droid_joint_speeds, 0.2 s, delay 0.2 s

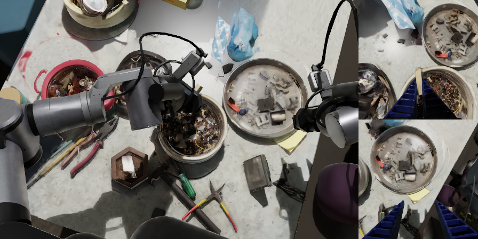R joints -71 -58 61 -83 -78 67 -80, 502 -207 162, 30 18 -94, 52 -85 0, 59. L joints -52 47 -52 -99 45 60 48, 481 84 114, 48 -30 -82, -37 -92 11, 11. Camera 141 4 1126, 25 9 -96, 34 -94 0

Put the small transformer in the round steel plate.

[0.00, 0.00, 0.00, 0.01, 0.00, 0.00, -0.01, 0.42, -0.24, -0.41, -0.11, 0.39, -0.19, -0.02, 0.02, 1.00]
